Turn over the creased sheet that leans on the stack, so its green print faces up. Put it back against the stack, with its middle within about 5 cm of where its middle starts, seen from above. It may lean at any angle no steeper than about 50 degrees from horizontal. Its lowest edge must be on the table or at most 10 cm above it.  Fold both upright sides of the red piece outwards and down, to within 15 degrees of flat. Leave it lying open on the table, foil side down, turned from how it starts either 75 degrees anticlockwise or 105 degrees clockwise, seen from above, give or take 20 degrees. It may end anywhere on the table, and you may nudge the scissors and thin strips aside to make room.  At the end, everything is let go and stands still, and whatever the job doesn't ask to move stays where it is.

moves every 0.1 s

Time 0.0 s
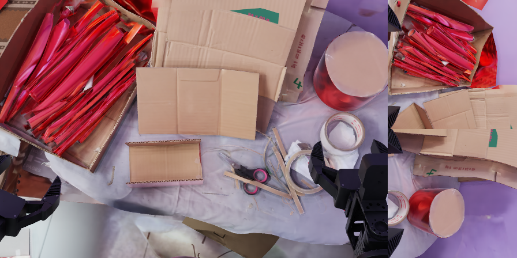C578 R567750302498557582600501502094e564706170 L427752290532558575592499462095e422687164

R487507504497494505488
R475514508495488510488
R474516511495487512478
R475517511494488512483e532506527
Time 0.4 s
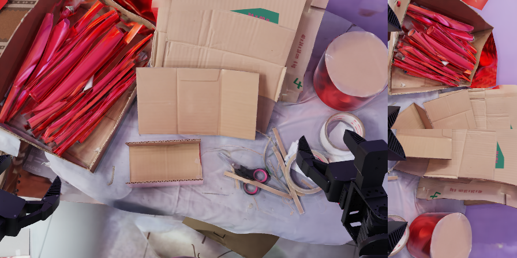C578 R556755305475560576597517518077e569708177 L427752290532558575592499462095e422687164

R475517511494487511478e535504530
R476517511494486510484
R472517510494487511478
R472517511494487511484
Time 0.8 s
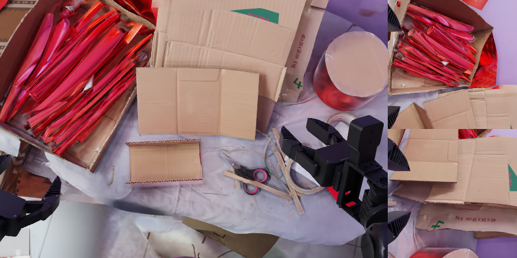C578 R545762309451560564587535534053e579710189 L427752290532558575592499462095e422687164

R475518510494488511479
R481516510496491508486e512501531
R485513509497493506491e510499526
R492508505498495503500
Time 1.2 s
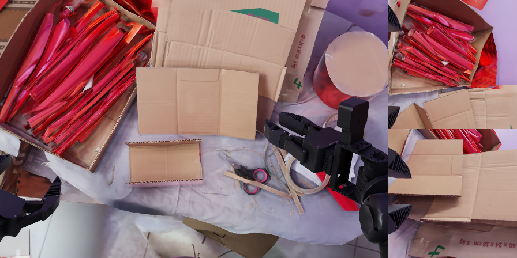C578 R537767313437556553577547543037e583711201 L427752290532558575592499462095e422687164

R495507505498497502500
R494508505499498502500
R494508505499498502500
R495507504
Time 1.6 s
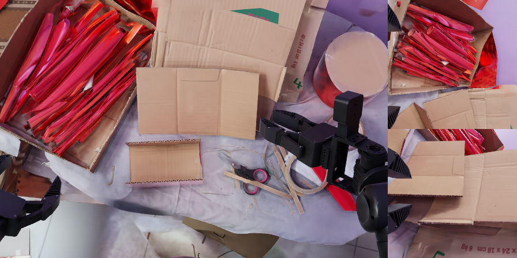C578 R535770315433555550575550544036e583711205 L427752290532558575592499462095e422687164

R496506505500499501500
R495505504500498502500
R496506503
R497505504499499501500
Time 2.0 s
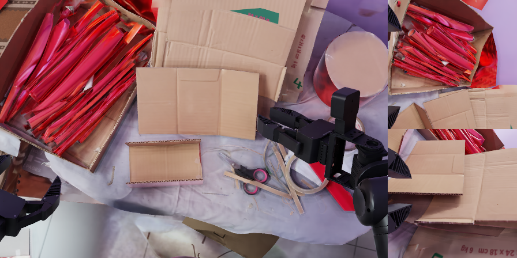C578 R533772316431554549573551545036e583711208 L427752290532558575592499462095e422687164

R497503501e504498506
Re505498503
hold
hold
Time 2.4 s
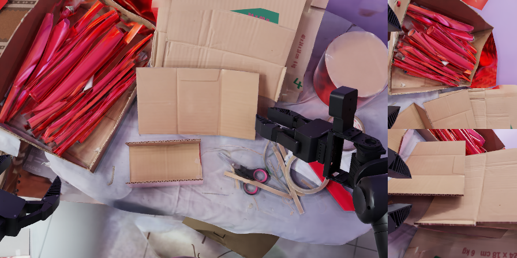C578 R533773316431554548572552546036e583711209 L427752290532558575592499462095e422687164

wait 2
R496502503
R492505505499501499500
R487506505 Le481491500
R486507505 Le475487501
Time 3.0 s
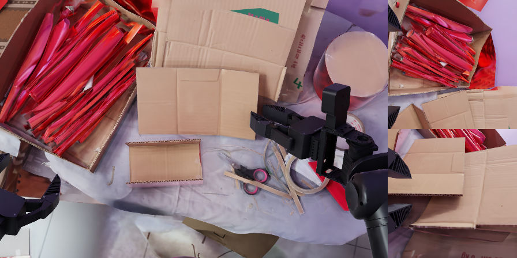C578 R530775318432555548573552544036e581712211 L427752291532557575592499462095e418686164

R488506505500500501493 L501502497
R490505504500500501493
R494502501499495506487e508496515 Le479489502
R496500499499489512490e513492524 Le474487503
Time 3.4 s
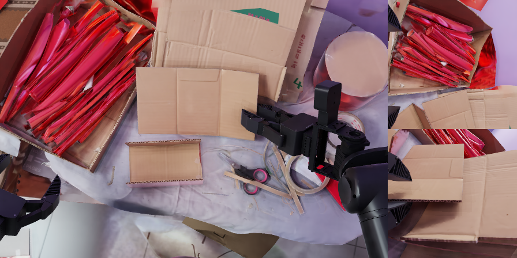C578 R525775319425549544566557548026e581711216 L427752290532558575592499462095e414683165

R505502500500488513483 L501501499
R503501499499488513487
R503501498499488513487
R502499499500488514492 Le483491503
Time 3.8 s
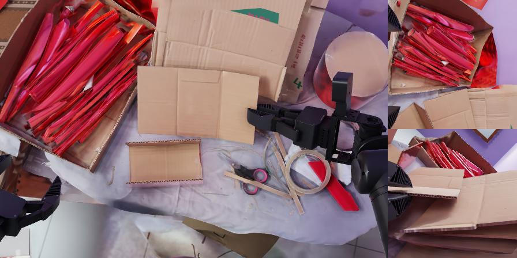C578 R526774319409531528542568560008e582708228 L427752290532558575592499462095e412682165

R500502499499493508490 Le485491503
R501503501499499501494
hold
hold
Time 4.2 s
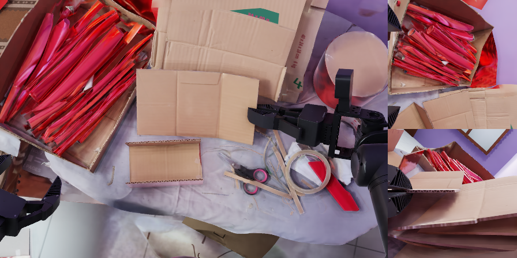C578 R526775319407527525537570561003e581707234 L427752290532558575592499461095e409680166

hold
R499486500494501504497
R499471500489503507497
R500470503492502507497
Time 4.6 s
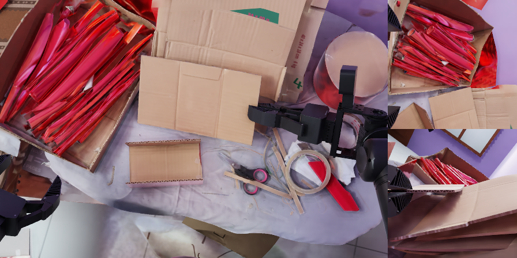C578 R526768319406524525534578552003e583706232 L427752290532558575592499462095e408680166

R495470502493502507497
R490467502491502508497 Le492495502
R490464504492502508497 Le491495502
R493473503490503508497 L509493502501506506494
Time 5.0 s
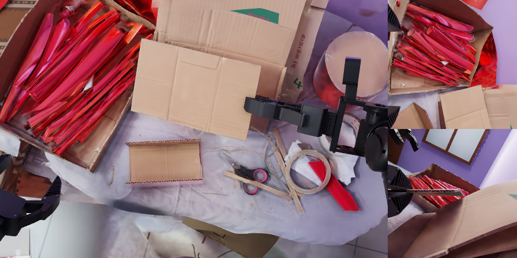C578 R523756319405517525526588540003e584706231 L428752290532558575592501460095e405679167

R494479501487503510497 L517483506502511511494
R493483500484503509497 L523477509503513513489
R494484501484504507497 L523478508503513513492
R495484500484504507497 L525478508502514513489
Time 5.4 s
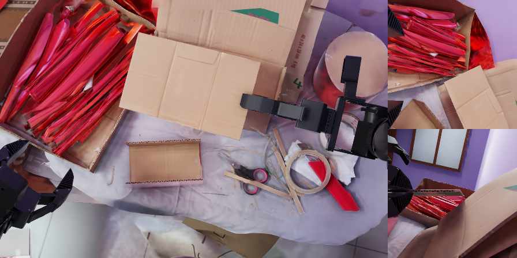C578 R520750319404512527516597517003e582707233 L436744293534562571581519445084e398675171

R494485499484504507497e498499504 L524478508502514513492
R495487498483504507497e499499503 L525476509503514513489
R497490496483503506497 L525477509504514513492
R496489496483503507497 L527477509504514513489
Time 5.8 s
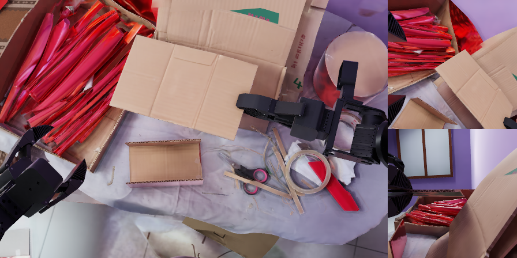C578 R518745317405510528508599491003e580707233 L445736296534566567564536432072e387673182

R495489495483504508497 L528479509503514513492
R497491496483505508497 L530481510503514512489
R497493495483504508497e497503495 L531483510503514512493
R497498493482503507498 L532486510503515513493
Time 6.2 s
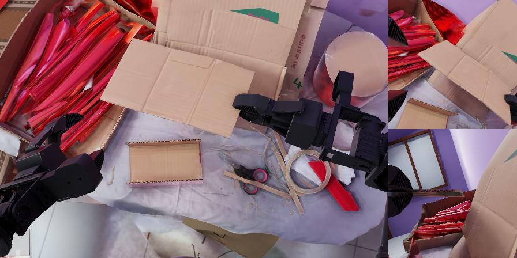C578 R516741315405507531496594467003e575709232 L455730299533571562542548423062e378674204

R497501493482503506497 L533487510504515513500
R496499494482504508497 L533490510504515513495
R495500492482503507498e506507472 L533492510504515514500
R493500491484502506497e514505471 L532494511504514514495e518509576
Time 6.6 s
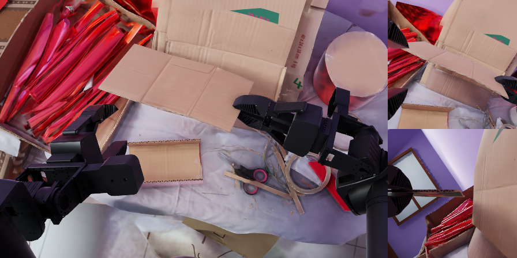C578 R516740314407505536483581444003e573711225 L467727302532574559519556420057e378676232

R493501489487500503497 L531495510503513513500e522505572
R493500491489500503497 L527497509503512512500e523499566
R497498495495500502497 L516497507503508508500e514495542
R498498497496501502497e511498493 L509498506502505505500
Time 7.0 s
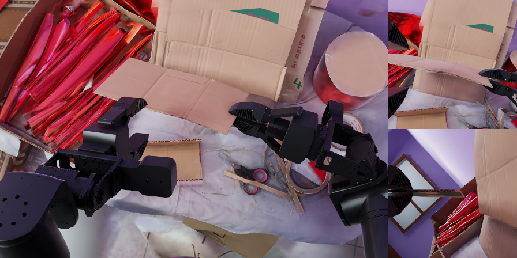C578 R515740312407506536479572434003e576712219 L477726305531576558501560420054e386677253

R499498499495501502497e513498492 L507501504501504505500
R497500496495500501497 L508500504502504505500
R497498497496500502498 L505501503501503505500
R499498498497500502497 L503502502500502504500
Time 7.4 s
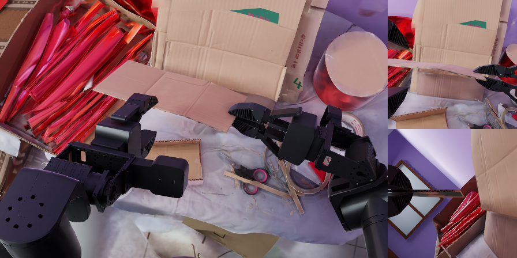C578 R514740311407506537477567430003e578712216 L480725306531576557493561421054e390676259

R499499499497501501497 L503502502501501504500e510515500
R499499498497501501497e507498495 L503502501501501504500e512519499
R499498498497501502498e508498496 L503508496499502505500e512516500
R499499499497500501498 L502509497499502504500
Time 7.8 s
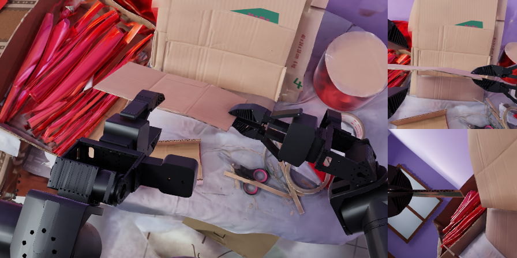C578 R514740310408506538474564427003e580712214 L483725307529577557489562422054e394681260

R498499499 L500506499
L498502500
L497502501
L497502501
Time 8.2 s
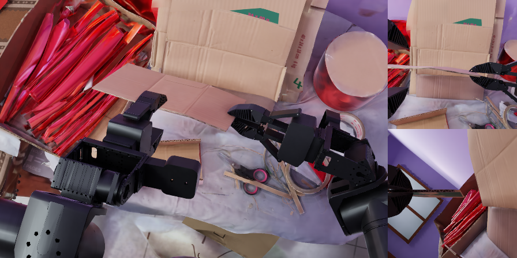C578 R514740310407506537474563427003e580712214 L483725307529577557488562422054e394681261

L497502500
L497502500
L497502500
hold
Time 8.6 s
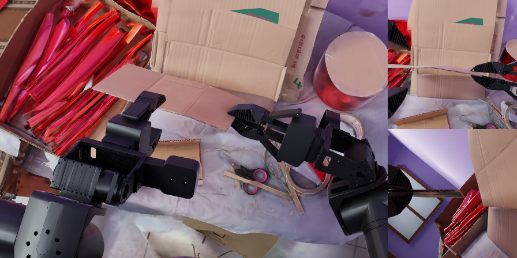C578 R514740310407506537474563427003e580712214 L483726307528577557488562422054e394681260

hold
hold
hold
L504511509500500501486
L508522519500501501486
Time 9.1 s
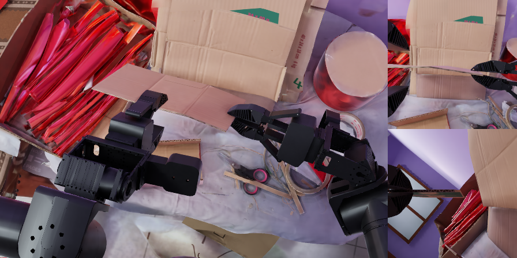C578 R514740310407506537474563427003e580712214 L484729309528577557487562422047e395683260

L506520518500501501490e504515488
L502514512500500500480
L503513509499499500483
L502508506500499500464
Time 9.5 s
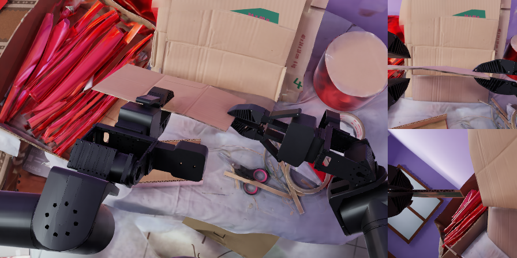C578 R514740310407506537474563427003e580712214 L486735314528578557486561422023e396687257

L502502502500500500472e502504497
L500501500500500500483
hold
hold
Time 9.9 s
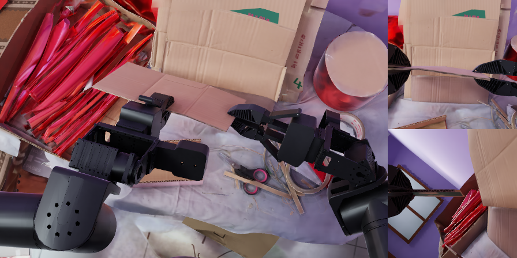C578 R514740310407506537474563427003e580712214 L486735314528578557486562422003e397688256

hold
R500499500500500500527
R500499500500500500527
R500500500500500500522
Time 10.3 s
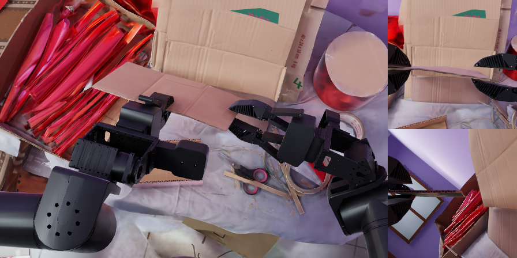C578 R514739310407506537474563427024e580712214 L486735314528578557486562422003e397688256

R501501500500500500509
hold
hold
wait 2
R514499495500500500506
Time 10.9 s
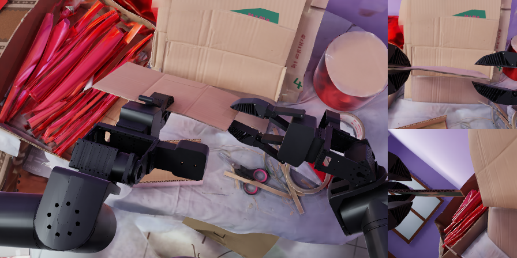C578 R515739310407506537474563427030e581711214 L486735314528578557486562422003e397688256

R528498489500500500506
R535500487500500499505
R519500492
R512502490496501493500 L505505500493499503498
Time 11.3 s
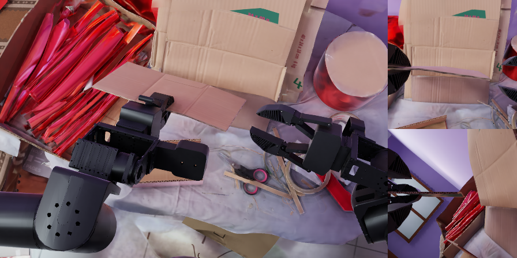C578 R525739306408508538475563426035e587709209 L486736314527579555486559421003e398688257

R512502484491501488500 L510511501486499505498e525507522
R515499482491500485500 L513510506485499506498e530506525
R512498484491500485500e509493471 L511512506484497507498
R508500486491500485500e501497475 L511510508485497506498
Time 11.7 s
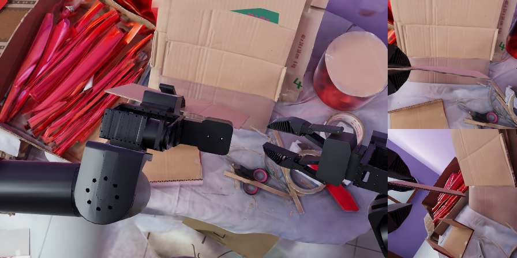C578 R531741300413534535487554417035e594706198 L491742314518592534483537409003e410689267

R505500488491501486500 L511511507485498506498
R502502488491501486500 L511512506485498507498
R501505488491501486500 L512512506485498507498e532497519
R496507488491500486500e490505495 L511513506484498507498e532497516
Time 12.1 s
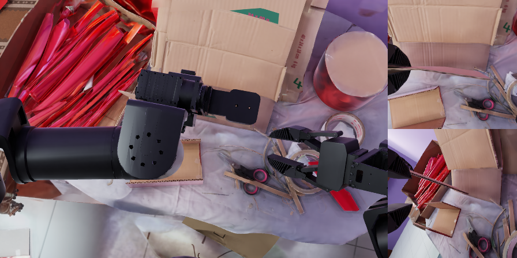C578 R532744295423557530496543410035e595704193 L496747314507599512482513402003e422688276

R493509488491500485500e487507499 L510515506484497506498
R489508490491501487500 L507514507488497505498
R488510490491501486500 L504515506491498504498
R486510491491500486500 L501518504493499503498
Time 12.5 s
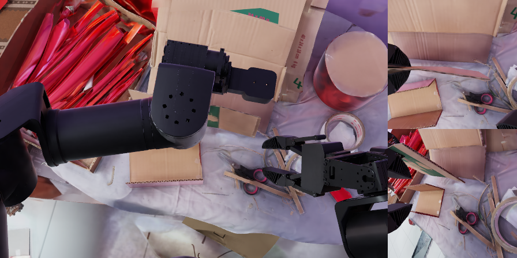C578 R530749291439576521503528404035e591707196 L500754316500600495484495401003e432687279

R485509492491500487500 L500520505494499502498e511495506
R486509493491500487505e500502530 L499513502497499501514e506493507
R486509492491500487505e502500536 L498502503500499501510
R489510492491499485505 L501501510501500500519
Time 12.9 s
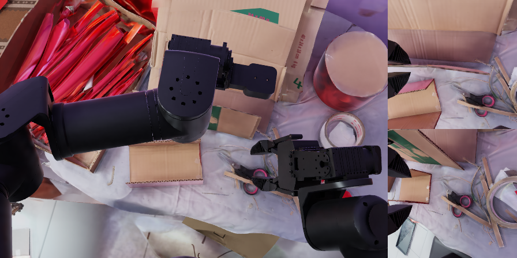C578 R526754288456590509505513401039e590708207 L500759317499600492485492401013e435686280

R487511491490500485500 L502503519502500500514
R489506495495500492500 L502503524505499500518
R493501499e509494516 L502504525507499499512
Re515491513 L503506524507500499511
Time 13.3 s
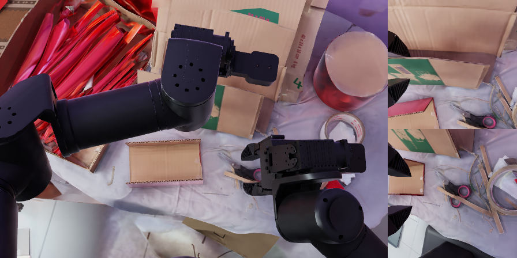C578 R523756286465594503506505400041e589708217 L501760327500600500485500401031e438686281

R501499501 L502509522507500499506e505500500
L502510521507500499500
Re510493510 L501510520507499500500
R485502498499500499500e502495520 L501499511503499500500
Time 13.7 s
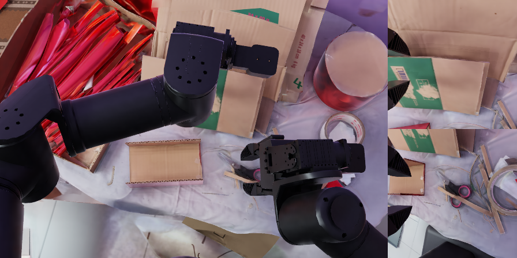C578 R522756286466594503506506400041e590707220 L502764336501600510485510402035e439686280

R473504498499500497500 L500488502
R465506494 L500483502
R467507495498499498500 L496486499501497498500
R467507495497500497500e480498530 L492488496501494496500
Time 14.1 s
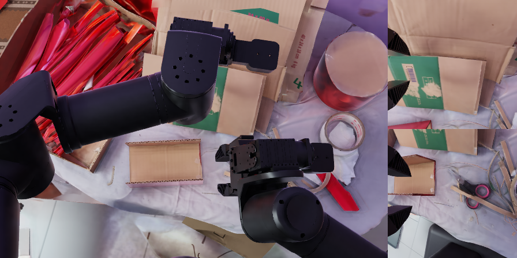C578 R509758285468595501506503400041e582708227 L502758336503599510488511401035e437685281

R468506495498500498500e482495531 L492490495500493496500
R472506497499499497500 L493490493500492496500
R473507496498500497500 L492491492500492496500
R477507497 L492493493500493496500
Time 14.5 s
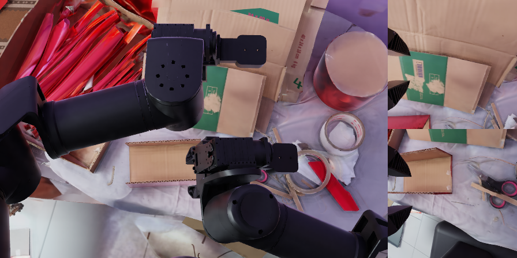C578 R496760284471596499506501400041e573708237 L498754333507599511500511401035e432686280

R484507497499500498500e489493520 L494495495500494496500
R494505499e500490520 L497497497500497498500
R496503502 L496497497500497498500
R494505500 L495495496501496498500
